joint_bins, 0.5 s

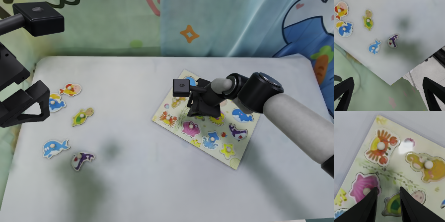R joints -43 46 -53 -88 6 22 -62, 474 -164 55, -4 41 -91, 99 -8 -7, 28. L joints -101 42 -80 -92 82 81 -23, 398 148 316, -2 -3 -100, -69 -72 3, 89. Camera 251 -48 607, 37 -7 -93, -5 -100 6

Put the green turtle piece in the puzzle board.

127 110 123 114 135 166 149 81 128 128 128 128 128 128 128 253
